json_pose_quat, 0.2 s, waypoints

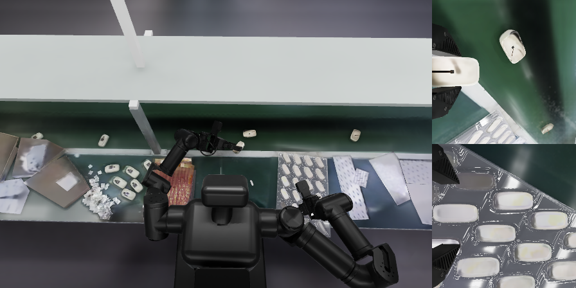R 140 -401 42, 17 6 -98, 35 -94 0, 85. L 480 -90 64, 15 -74 -66, -60 -59 54, 44. Camera -163 8 1363, 45 2 -89, 2 -100 -1
{"right": {"position": [0.140, -0.401, 0.042], "rotation": [0.014, -0.980, -0.177, -0.088], "gripper": 0.085}, "left": {"position": [0.480, -0.090, 0.064], "rotation": [0.366, 0.871, -0.262, 0.194], "gripper": 0.044}}

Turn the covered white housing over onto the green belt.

{"left": {"position": [0.520, -0.061, 0.044], "rotation": [0.214, 0.903, -0.320, 0.192], "gripper": 0.000}}
